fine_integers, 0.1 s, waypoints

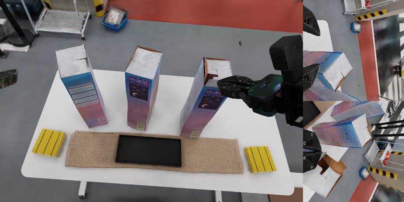R 475 -214 487, 64 42 -64, 61 -79 9, 0. L 495 351 502, 78 -27 -57, -32 -95 1, 59. Camera 156 2 937, 50 -5 -86, -1 -100 5
47538,-21363,48741,-25163,-9262,-12246,0,49548,35122,50170,26186,-4268,13683,5863

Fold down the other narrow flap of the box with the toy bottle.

48319,-21317,45967,-24951,-9791,-12137,8,49550,35027,50181,26226,-4245,13638,6046
